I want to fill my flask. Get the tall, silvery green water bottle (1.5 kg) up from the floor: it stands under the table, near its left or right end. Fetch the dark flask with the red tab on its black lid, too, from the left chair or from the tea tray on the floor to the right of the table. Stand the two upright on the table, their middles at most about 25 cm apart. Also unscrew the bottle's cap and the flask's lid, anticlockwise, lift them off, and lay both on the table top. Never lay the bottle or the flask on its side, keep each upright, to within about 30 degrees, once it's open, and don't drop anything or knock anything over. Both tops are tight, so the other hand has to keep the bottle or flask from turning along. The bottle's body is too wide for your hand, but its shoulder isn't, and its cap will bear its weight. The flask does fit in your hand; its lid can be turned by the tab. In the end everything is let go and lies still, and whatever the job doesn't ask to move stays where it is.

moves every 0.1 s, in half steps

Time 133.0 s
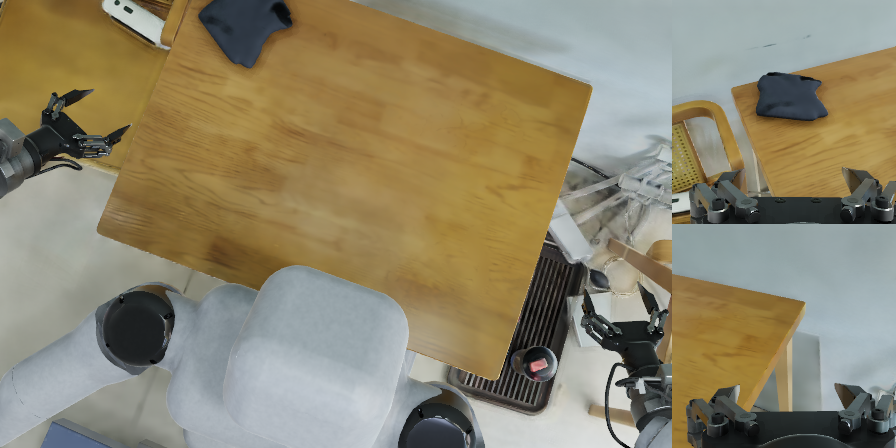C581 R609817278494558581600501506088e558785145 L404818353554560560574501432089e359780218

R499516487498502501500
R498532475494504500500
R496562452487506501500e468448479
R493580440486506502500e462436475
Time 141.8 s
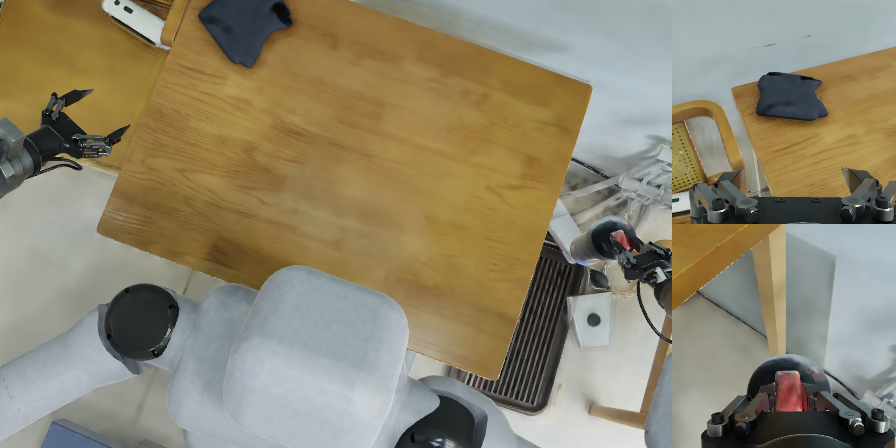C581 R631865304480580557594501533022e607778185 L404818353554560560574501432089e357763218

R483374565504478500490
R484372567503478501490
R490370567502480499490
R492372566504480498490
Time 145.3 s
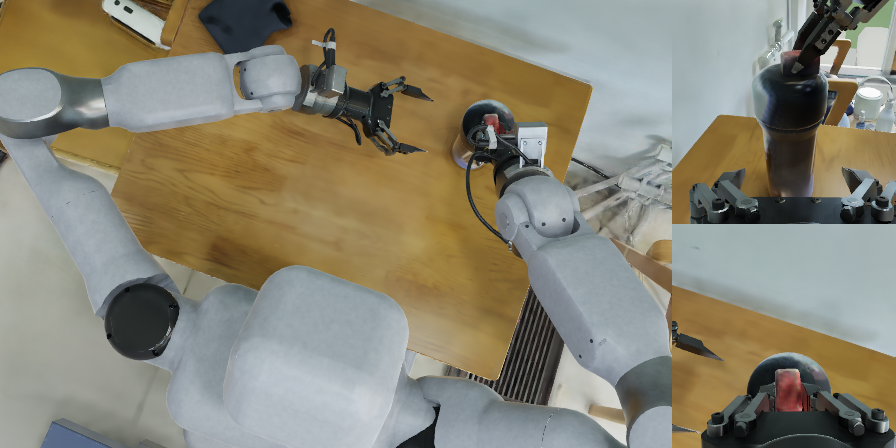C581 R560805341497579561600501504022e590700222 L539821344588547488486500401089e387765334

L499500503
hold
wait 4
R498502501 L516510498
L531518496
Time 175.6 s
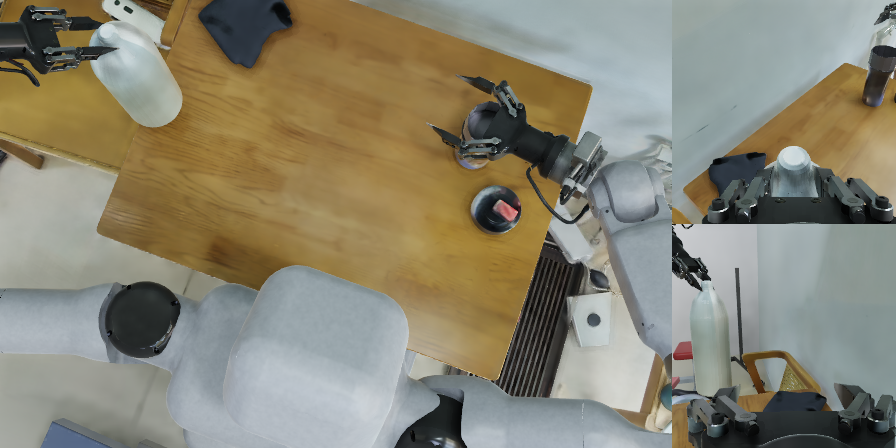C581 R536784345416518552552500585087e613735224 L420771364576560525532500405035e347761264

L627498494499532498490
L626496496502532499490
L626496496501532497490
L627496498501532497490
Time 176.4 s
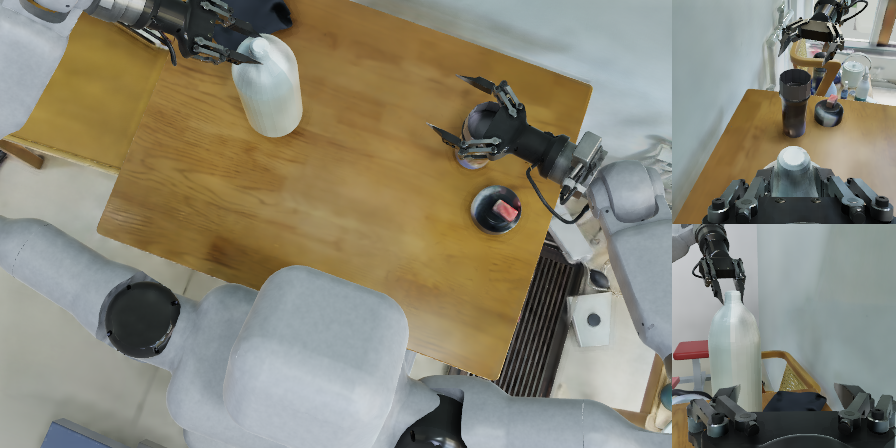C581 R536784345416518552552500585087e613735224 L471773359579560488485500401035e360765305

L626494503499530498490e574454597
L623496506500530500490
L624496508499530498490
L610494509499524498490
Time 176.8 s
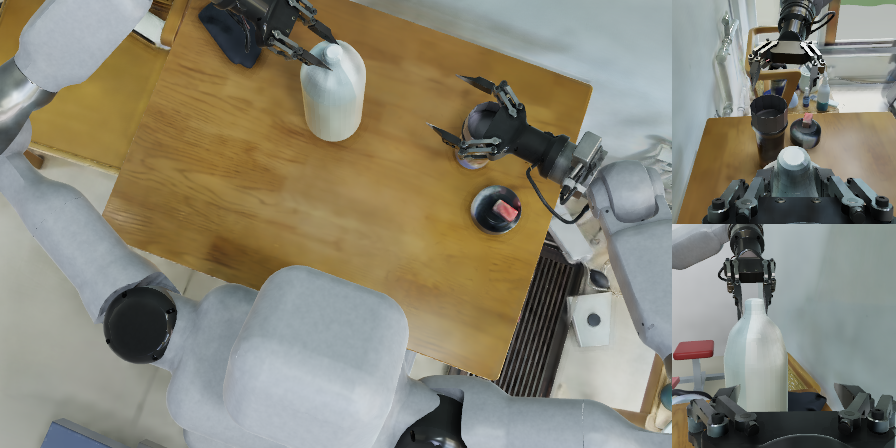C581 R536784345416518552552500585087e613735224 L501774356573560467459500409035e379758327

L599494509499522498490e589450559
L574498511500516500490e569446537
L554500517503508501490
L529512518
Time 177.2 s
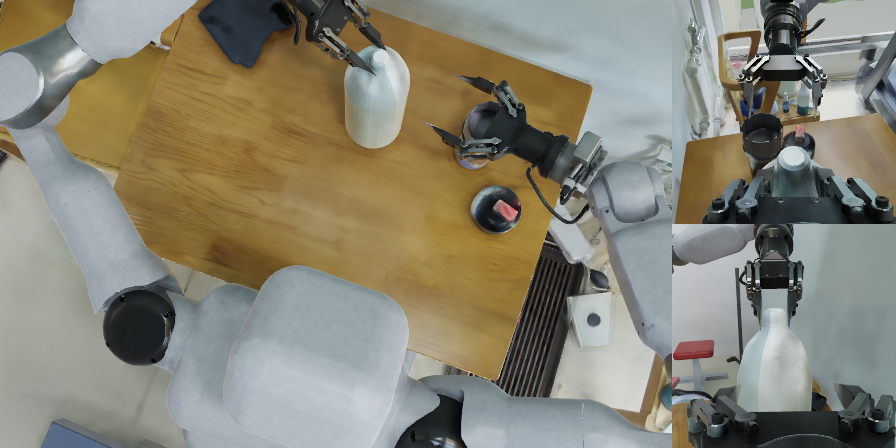C581 R536784345416518552552500585087e613735224 L516775355568560458447500415035e393752336

L514528518499500498490
L502534516e499490498
L500530515e496482495
L497514514
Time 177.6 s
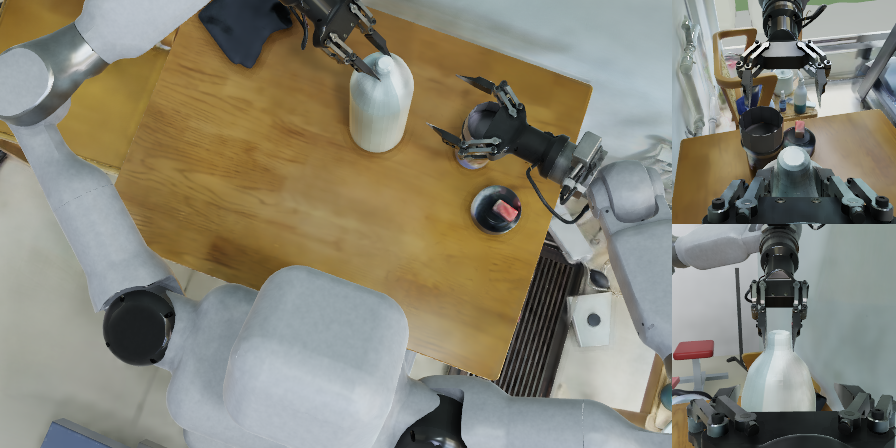C581 R536784345416518552552500585087e613735224 L517782355567559456446499416035e394751336

L496508517
L496506517
L496506517
L496506517
L497506519
L495506519
L495506519
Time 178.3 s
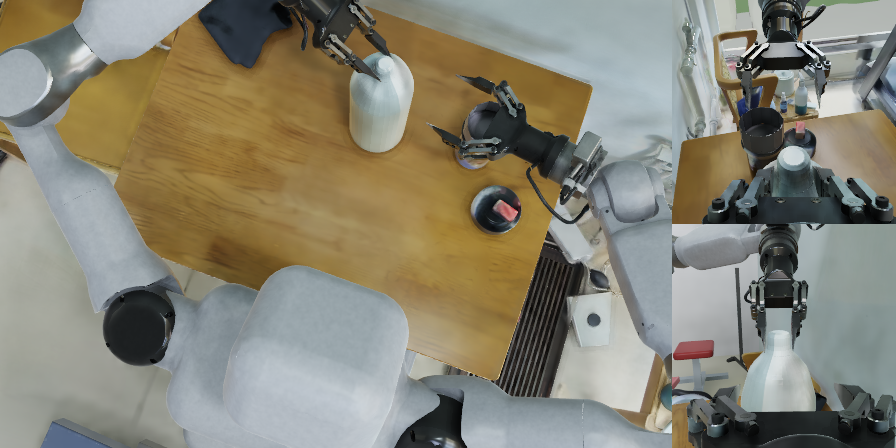C581 R536784345416518552552500585087e613735224 L517782355568559456446500416035e394751336

L496506517
L498506512
L499506509
L499506507
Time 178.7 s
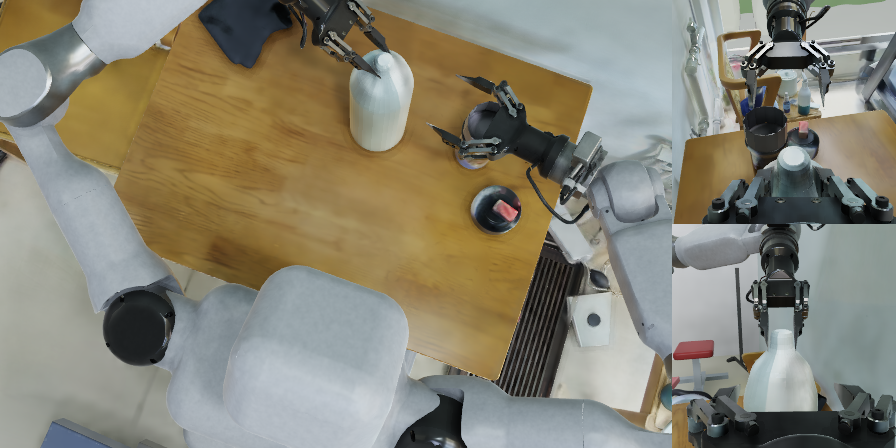C581 R536784345416518552552500585087e613735224 L517782356569559457447500415035e394751336

L498506505
L499504503
L499504503
R486502508 L499504503
R470506517 L499504503
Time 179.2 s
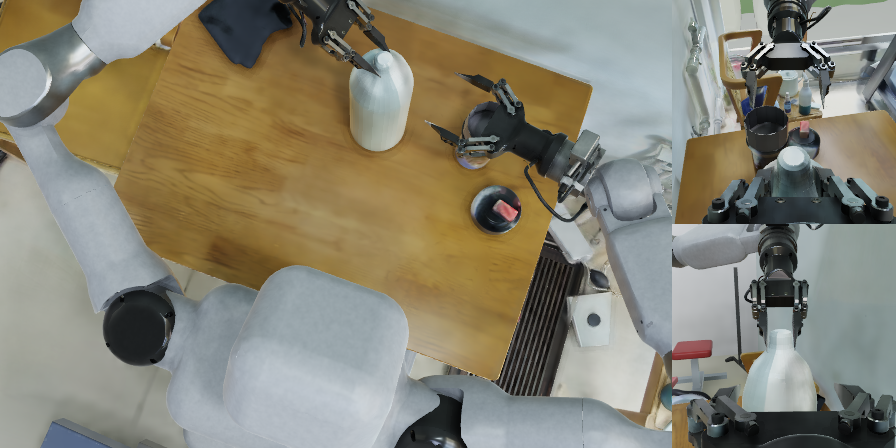C581 R535784347417518552553500585087e612734226 L517782357569559457447500415035e394751336

R446510526 L498504501
R431514532 L498504501
R430516531 L498504501
R438516528e491500558 L500504500
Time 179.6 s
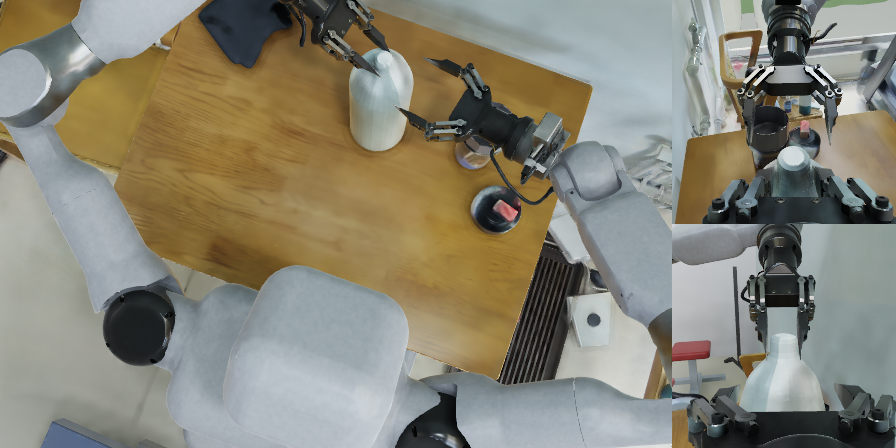C581 R524786353417518552553500585087e610730237 L517782357569559457447500415035e393751336

R446512526e492504549 L500504500
R451510522 L500504500
R461508520 L500504500
R468508517 L500504500
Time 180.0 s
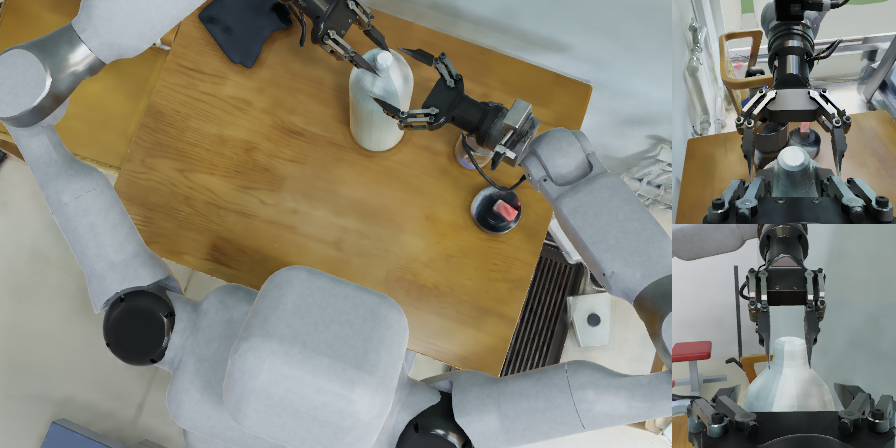C581 R514788358416518552552500585087e608730247 L517782357569559457447500415035e393751336

R485504510501500502460 L500504500
R494500502501500502460 L500504500
R501500502500502500460 L500504500
R500500500500500500460 L500504500
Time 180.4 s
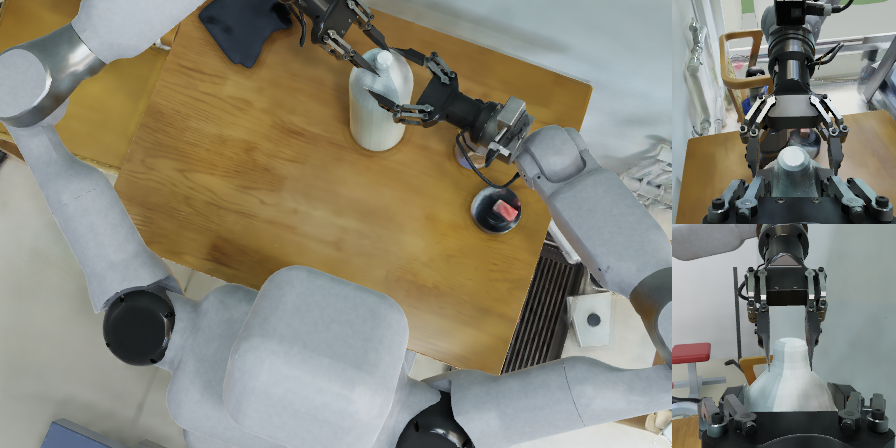C581 R512789359416517552553500585075e607730249 L517782357569559457447500415035e393751336

R500500500500500500460 L500504500
R500500500500500500460 L499504498
L499504498
L499504498
L499504498
L499504498
L499504498
L499504498
L499504498
L499504498
L500504500501494502490
L500504500501490502490
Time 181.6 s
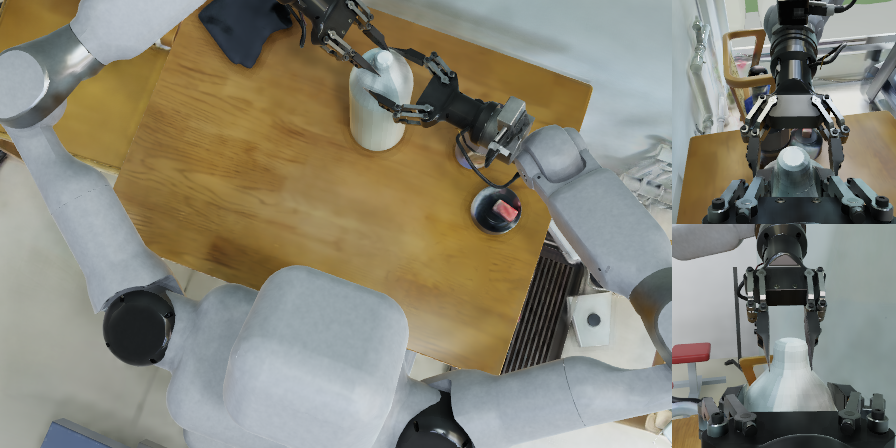C581 R512789359416517552553500585075e607730249 L517782357570559459450500414035e392751335

L499504498500480500490
L500504500500472500490
L499504498501464502490e446490462
L498504496501458502490e443486456
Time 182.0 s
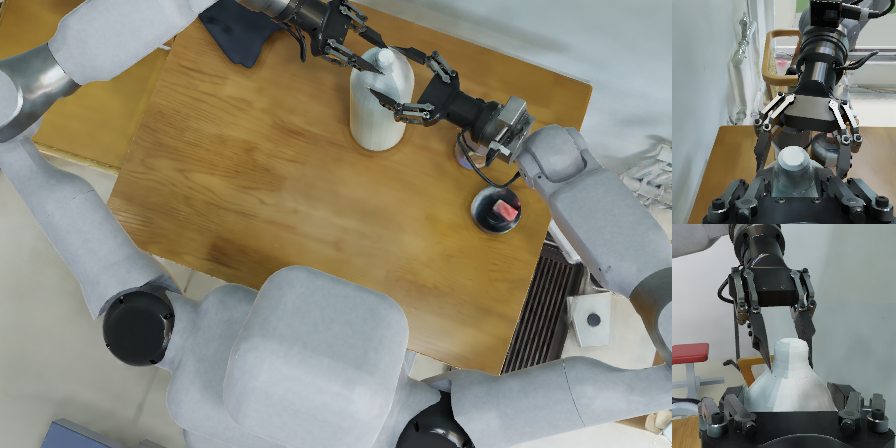C581 R513788360417517552553500585075e607730249 L518782358578558476471499404035e383751329

L496506495503458501490
R498500496 L496506495503458501490
L498506494501458502490
L498506494501458502490e469462461
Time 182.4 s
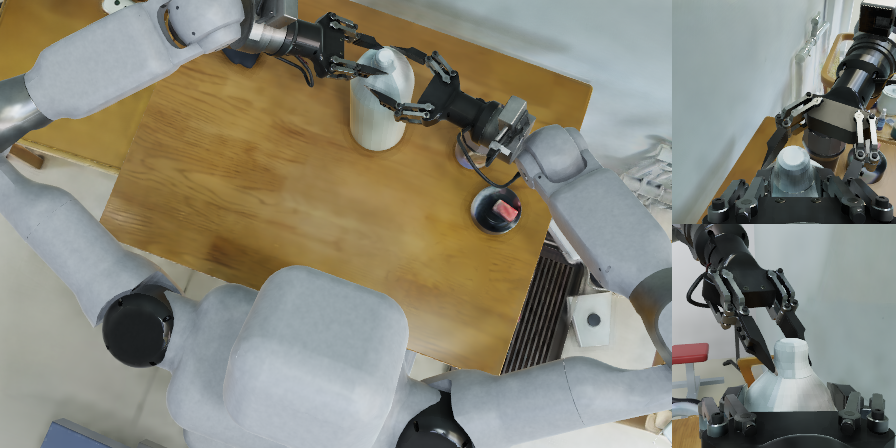C581 R513788360417517552553500585075e607730249 L518782358581558499499499400035e375751323

L495506493502458504490
R497502497 L495506493502460504490
R497502497 L495506493502460504490
R497502497 L496506495501458502490
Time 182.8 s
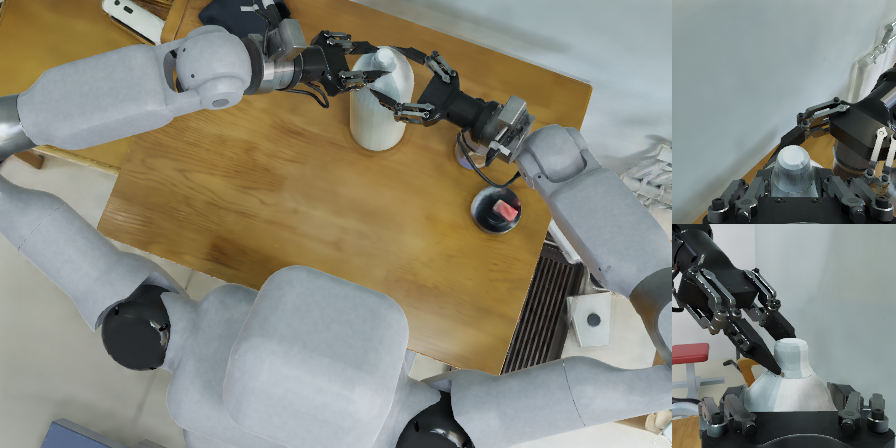C581 R513788360417517552553500585074e607730249 L517782359577559525531499405035e372745318

L498506494503460501490e517446495
L498506494502460504490e530430501
R498502496 L498506494502458506490
L498506494502458504490
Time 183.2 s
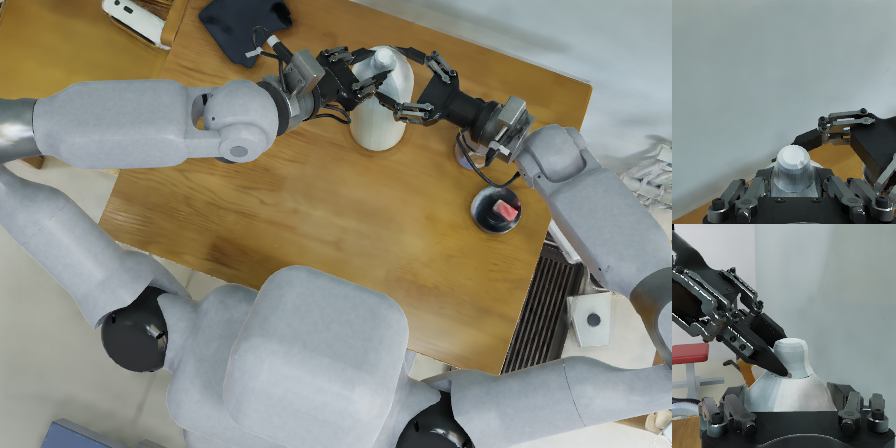C581 R513788360417517552553500585074e607730249 L517782359563559551563499422035e380732319

L500506494501462502490
L500506494502466504490
L500506494502476504490
L500506496499484503490
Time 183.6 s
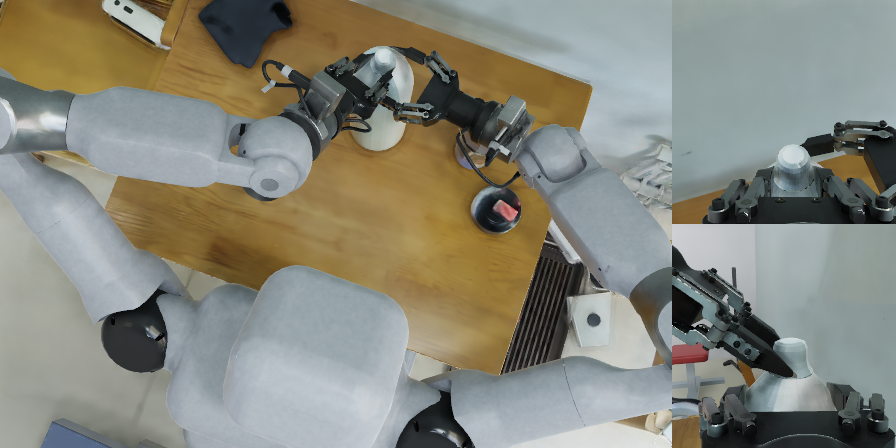C581 R512788360416517552553500585074e607730249 L517782359550559563578500438035e391724323

L500502496498492501490
L500496496
L500492496
L501488497e498510505
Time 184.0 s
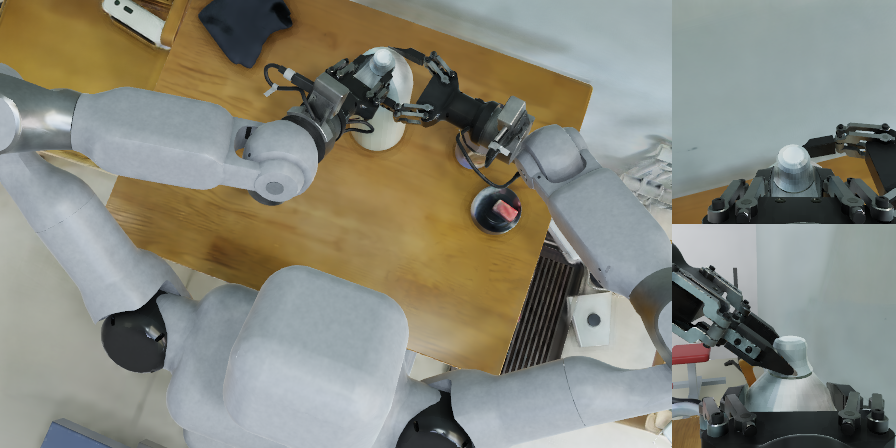C581 R512788359416517552553500585074e607730249 L516781359548559565580501441035e393722324

L504492498e499512507
hold
hold
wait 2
L498482496
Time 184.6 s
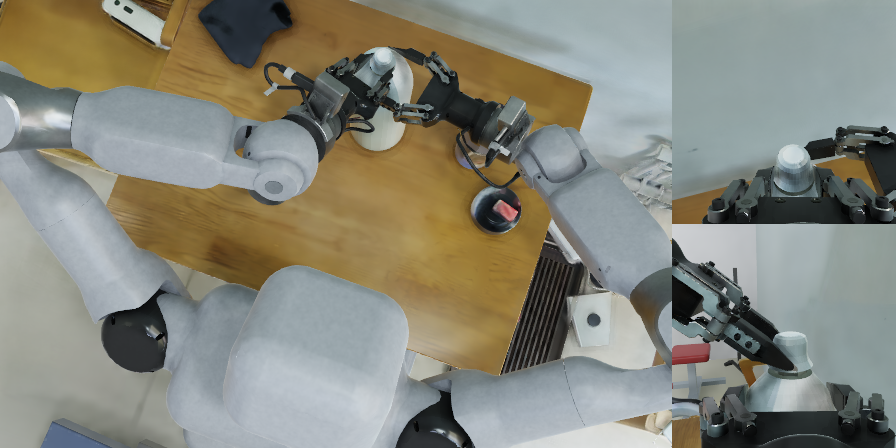C581 R512788359416517552553500585074e607730249 L516780359547559565581501441035e392723324

L497462493
L471464499
L450480499
L413496503
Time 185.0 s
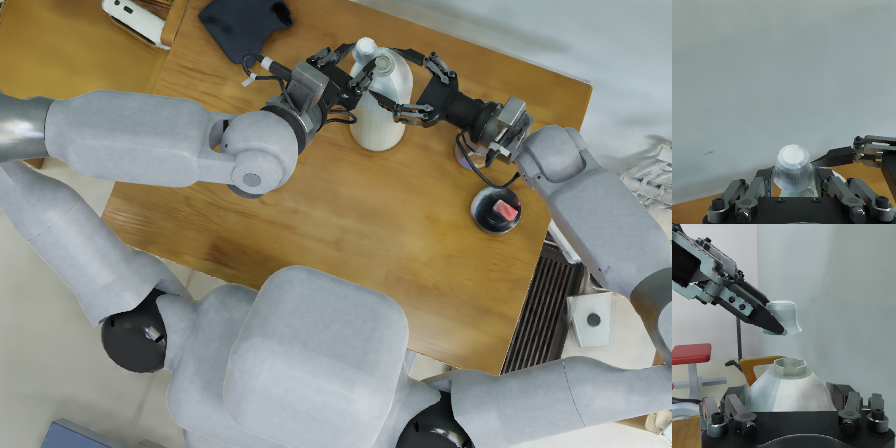C581 R512788359416517552552500585073e607730249 L510774360547559566581501442035e385725320

L389502504
L398524505497506499490
L420542500497510499490
L454586493497516499490
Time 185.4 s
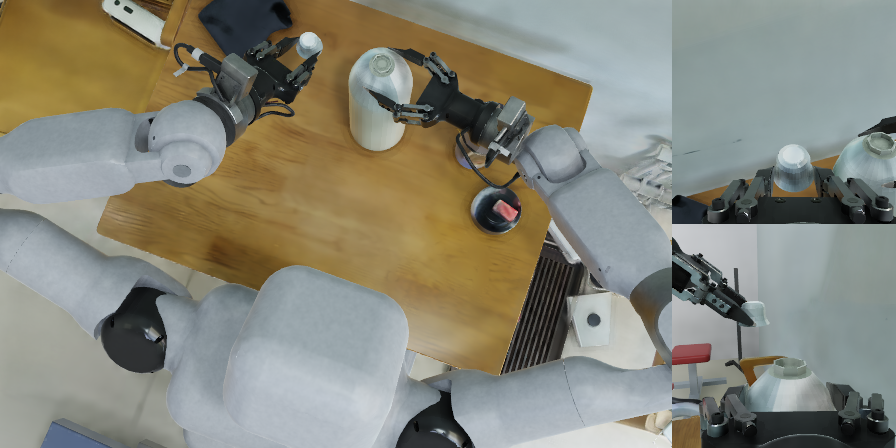C581 R512788359416517552552500585073e607730249 L488779364550558565579502438035e362745305

L482618488497522499490
L499650477493528503490
L502656480492530501490
L502658480492530501490
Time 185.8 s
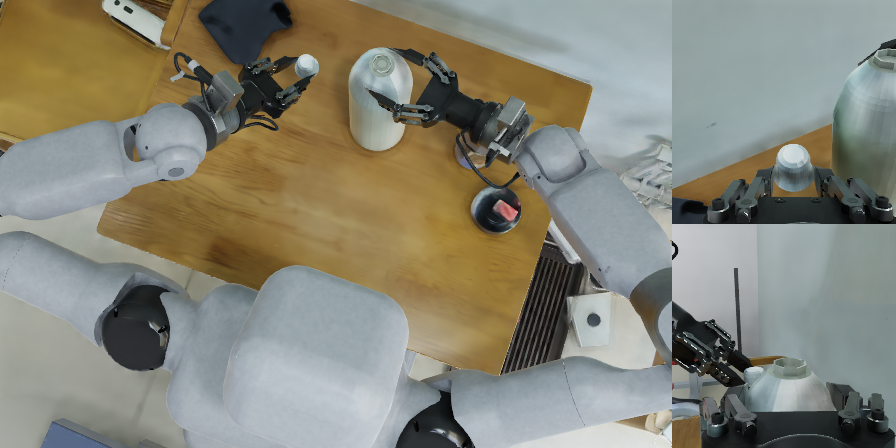C581 R512788359416517552552500585073e607730249 L487800364560557557567503426035e355758296

L500660483490528502490
L500656483492528501490
L498656486492528501490
L498646486493526503490
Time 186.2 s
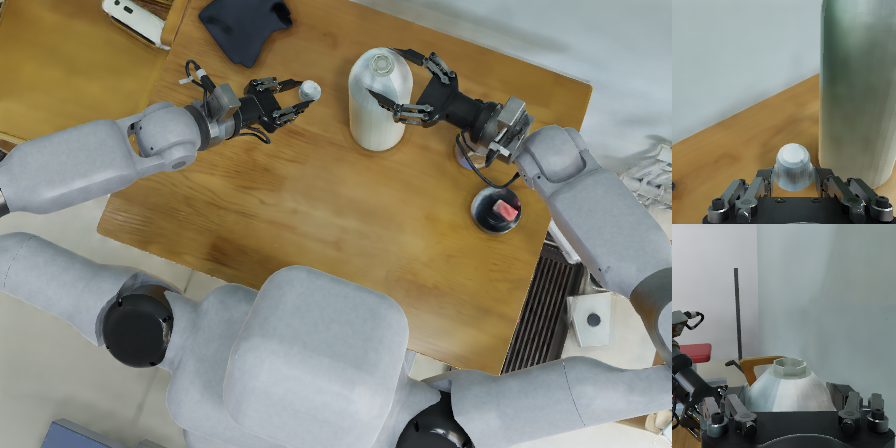C581 R512788359416517552552500585073e607730249 L487833363571558541549502413035e355761297

L497632488494524502490
L499598487494516502490
L497572488494508502490
L505544487496506500490
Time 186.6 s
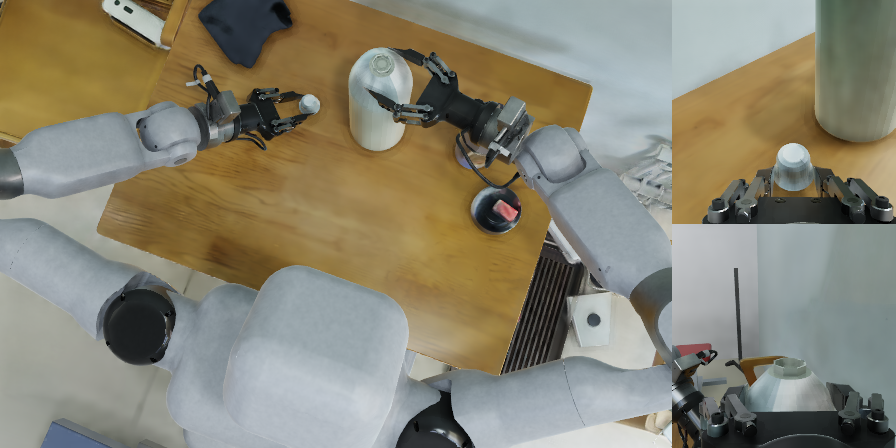C581 R512788359416517552552500585073e607730249 L486849363573559535541502409035e359760305

L505538487
L506522489
L504510490
L506500489
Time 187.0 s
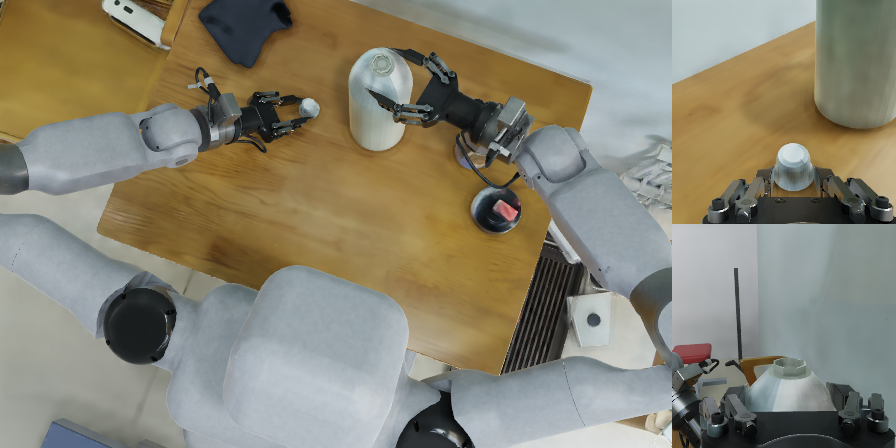C581 R512788359416517552552500585073e607730249 L486854363573559533541501409035e361761307

L506500489
L506500489
L506500489
L505500491
L502500495
hold
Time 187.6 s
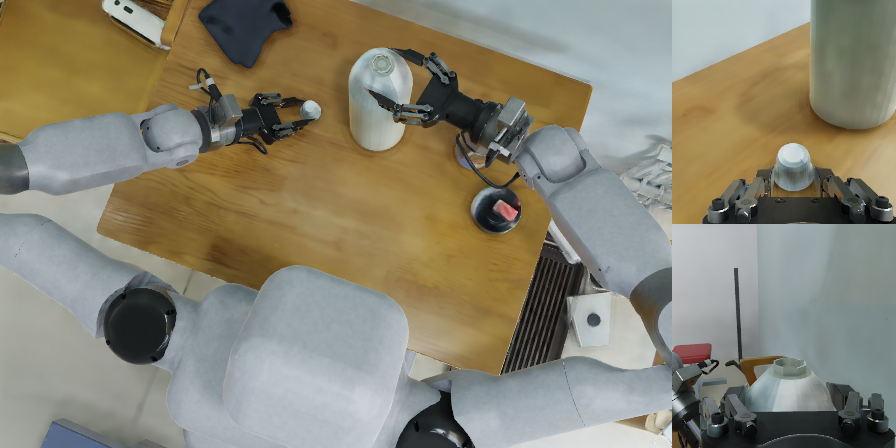C581 R512788359416517552552500585073e607730249 L487854362574559532540500408035e361761307

hold
hold
R503502503500502500515 L500500500500500500532
R503502503500502500515 L500500500500500500532
R503502503499500498513 L500500500500500500528
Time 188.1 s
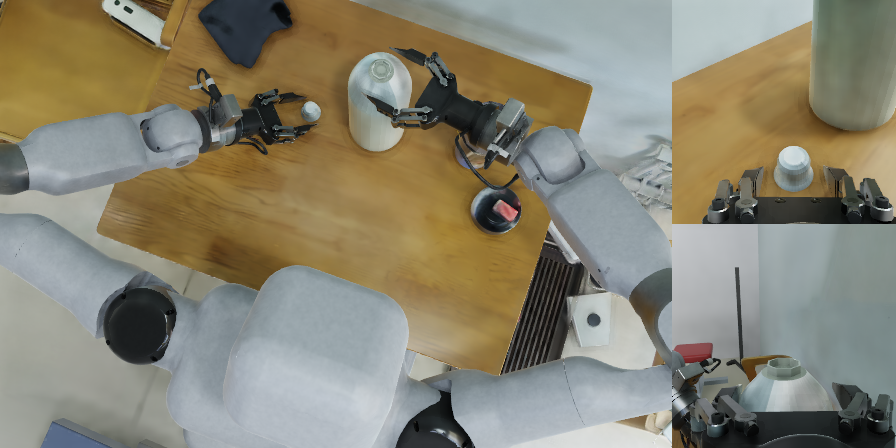C581 R512789358416517551552500585085e607730249 L487854362574559532540500408060e361761307

R505498507 L500500500500500500511
R502494506
R502494506
R502494504
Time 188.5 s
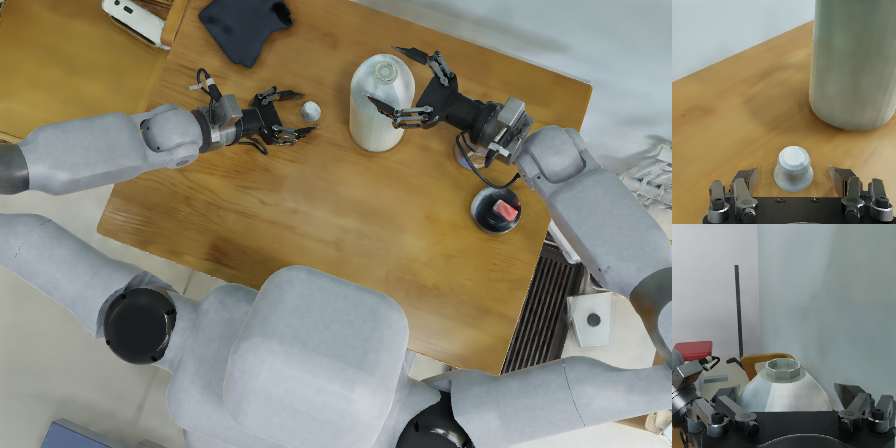C581 R512789359416518551552500585087e607730249 L487854362574559532540500408066e361761307

R502494504
R518492491 L487488495
R535490479 L471478488
R562490462 L463450489
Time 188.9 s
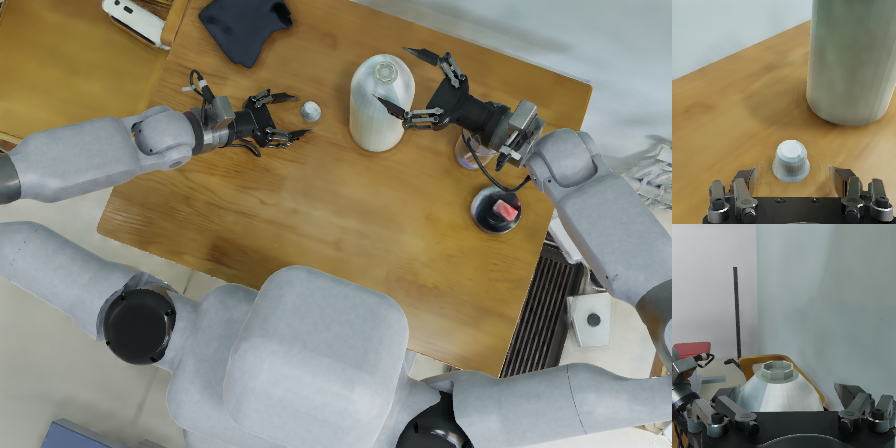C581 R518787356416518552553500585087e609731243 L483852359574560531539499408066e357761301

R576488448 L465432488
R581484445 L482408499
R575484446e522544405 L498400505
R559488459e515542427 L505416507
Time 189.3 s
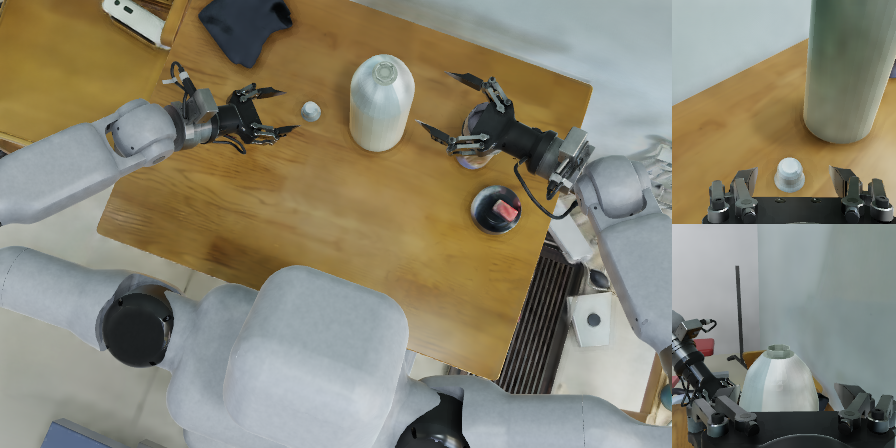C581 R532785347416518551552500585087e613736226 L479839358573561531540499408066e351764288

R541488474 L505440507
R518494486 L502470504
R506500493 L502486506
R498502494 L499496503
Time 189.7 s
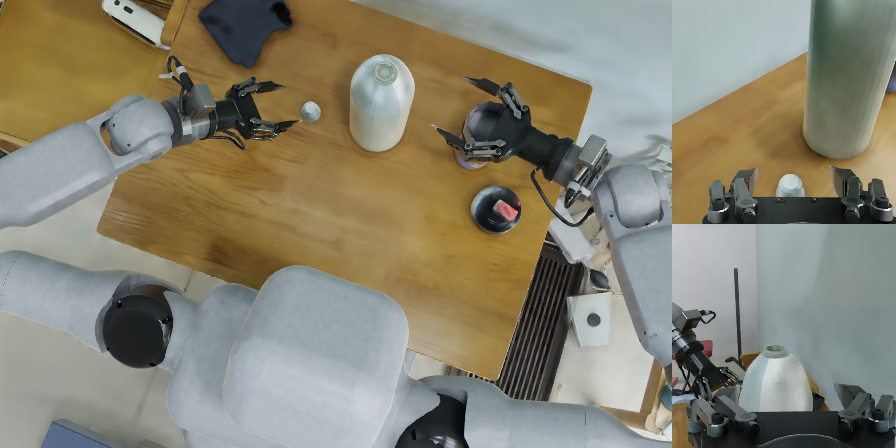C581 R538783344417518552553500585087e614739221 L480832358574560532540500408066e351765286

R496504495 L499496503
R496504495 L500496504
R496504495 L500496504
R496504495 L499498503
R497502497 L501498502
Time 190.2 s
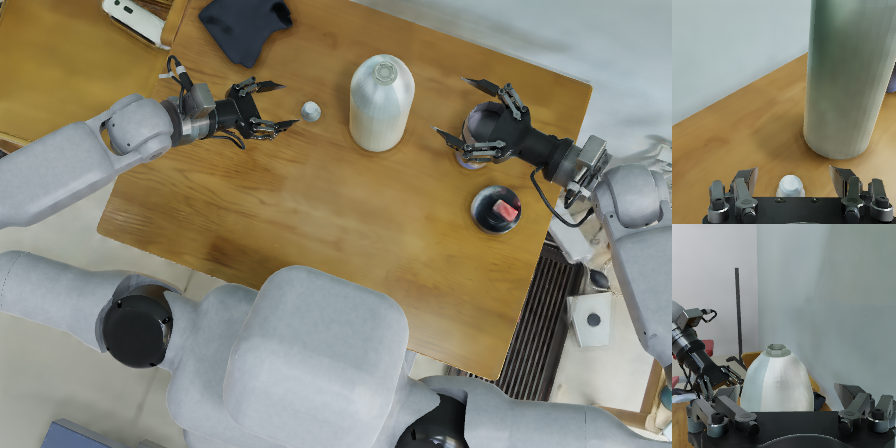C581 R538783344416518552553500585087e614739220 L480831358574559532540500408066e351765285

hold
hold
hold
hold
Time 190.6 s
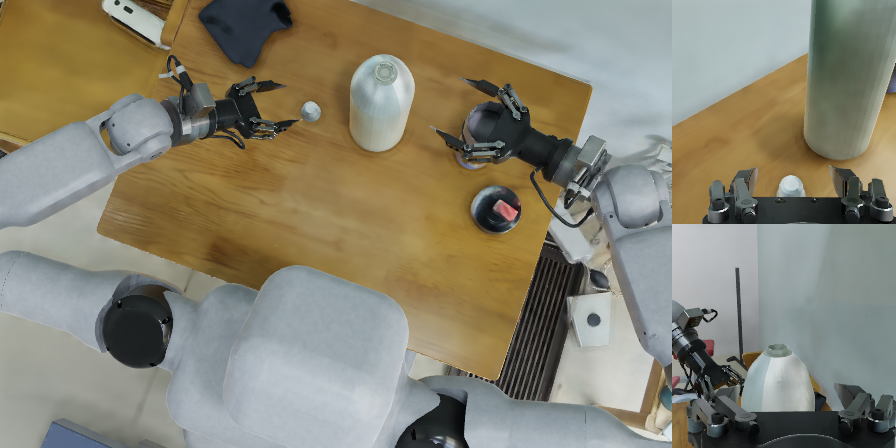C581 R537783344416518552552500585087e614739220 L480831358574559532540500408066e351765285

hold
hold
hold
hold
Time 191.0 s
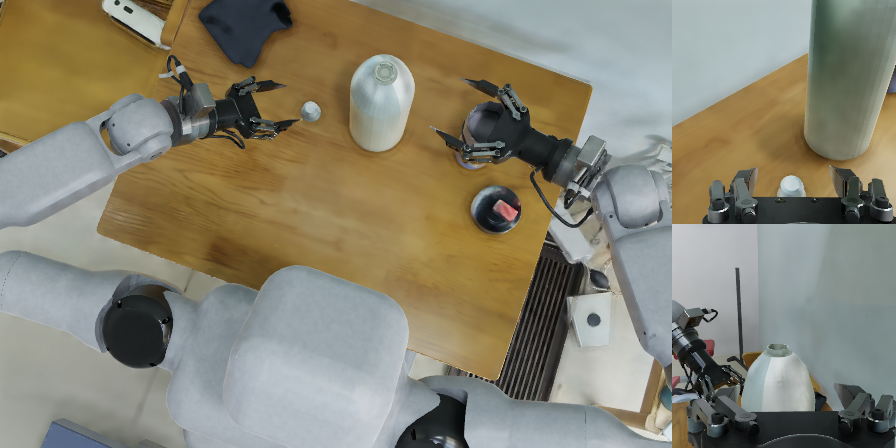C581 R537783344416518552552500585087e614739221 L480831358574559532540500408066e351765285

hold
hold
hold
hold
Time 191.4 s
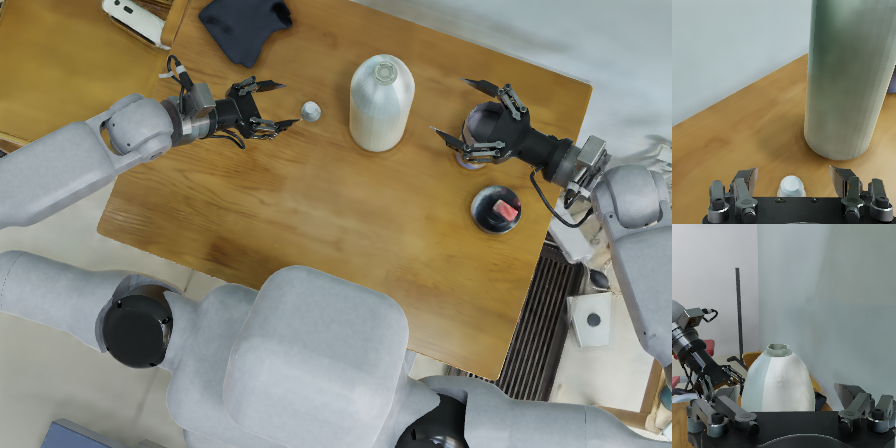C581 R537783344416518552552500585087e614739221 L480831358574559532540500408066e351765285

done
